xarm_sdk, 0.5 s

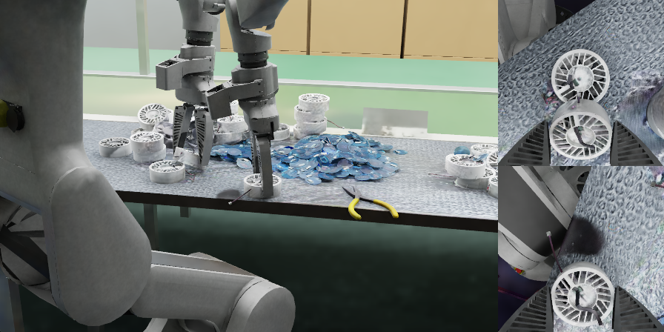R 485 28 24, 7 -5 -100, 61 79 1, 78. L 475 228 36, -12 1 -99, 7 100 0, 79. Camera -469 -793 515, 70 63 -34, 67 -74 0
right.set_servo_cartesian([484.7, 27.9, 23.5, 179.6, 5.1, 142.5])
right.set_gripper_position(552)
left.set_servo_cartesian([475.1, 227.6, 36.4, -179.8, -7.1, 175.7])
left.set_gripper_position(560)

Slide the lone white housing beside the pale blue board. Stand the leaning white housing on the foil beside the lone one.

right.set_servo_cartesian([509.8, 8.2, 35.7, 179.9, 5.2, 155.2])
right.set_gripper_position(511)
left.set_servo_cartesian([480.1, 222.2, 67.1, -181.7, 0.8, 185.5])
left.set_gripper_position(518)
